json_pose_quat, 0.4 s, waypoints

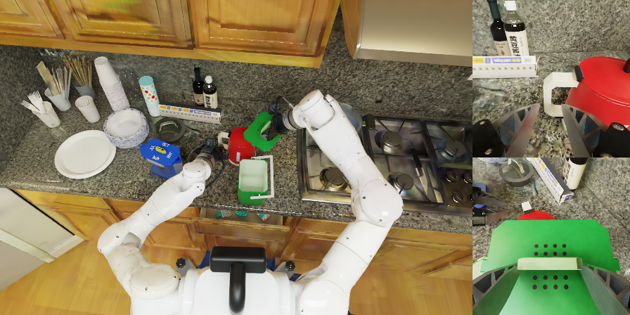R 615 -104 238, 40 42 -81, 81 -59 9, 64. L 617 96 126, 86 -18 -47, -20 -98 0, 25. Camera -104 6 1113, 55 1 -83, 3 -100 1
{"right": {"position": [0.615, -0.104, 0.238], "rotation": [0.099, -0.841, -0.444, -0.291], "gripper": 0.064}, "left": {"position": [0.617, 0.096, 0.126], "rotation": [0.053, 0.853, -0.086, 0.512], "gripper": 0.025}}

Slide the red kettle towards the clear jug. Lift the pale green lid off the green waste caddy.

{"right": {"position": [0.747, -0.137, 0.212], "rotation": [0.018, -0.899, -0.241, -0.364], "gripper": 0.023}, "left": {"position": [0.580, 0.015, 0.166], "rotation": [0.065, 0.823, -0.086, 0.557], "gripper": 0.026}}
